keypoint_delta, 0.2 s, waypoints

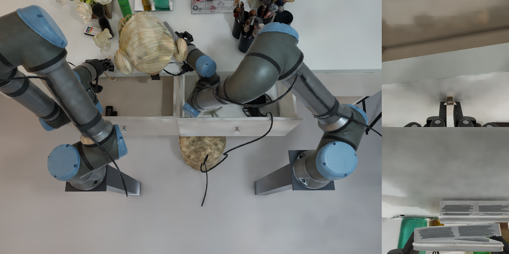R -116 1075 759, -55 43 72, -79 1 -61, 80. L -397 1099 656, 16 71 69, -97 0 22, 11. Camera 1117, -1 95 30, 100 1 0

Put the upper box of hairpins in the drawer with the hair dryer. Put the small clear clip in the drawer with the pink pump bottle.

R526489477467499475531499524 L500499501510500497489500502
